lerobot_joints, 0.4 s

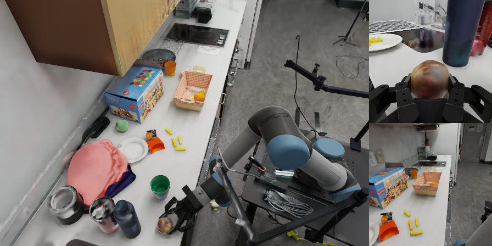R joints -142 -42 107 -225 -61 -10, 403 644 226, 34 89 -31, 93 -36 0, 51. Camera 141 890 1188, 39 -55 -73, -81 -58 0
{"j1.pos": -141.6, "j2.pos": -41.7, "j3.pos": 107.4, "j4.pos": -225.2, "j5.pos": -60.8, "j6.pos": -10.3, "grip.pos": 60}

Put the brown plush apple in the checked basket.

{"j1.pos": -141.7, "j2.pos": -41.7, "j3.pos": 107.3, "j4.pos": -225.0, "j5.pos": -60.4, "j6.pos": -10.4, "grip.pos": 11}
